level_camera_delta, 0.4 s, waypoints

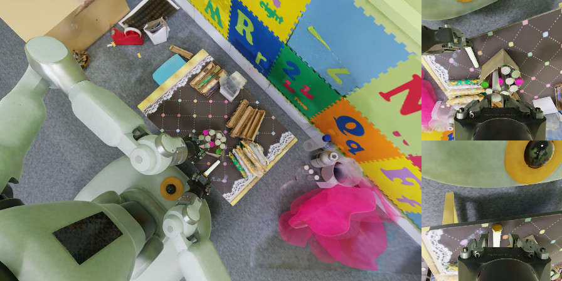R -18 944 22, 24 85 48, -68 -20 70, 38. L -11 811 120, 43 88 21, -44 1 90, 19. Camera 977, 0 99 17, 100 0 0

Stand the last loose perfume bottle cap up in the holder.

R502514501499500500501 L498542502500499501486
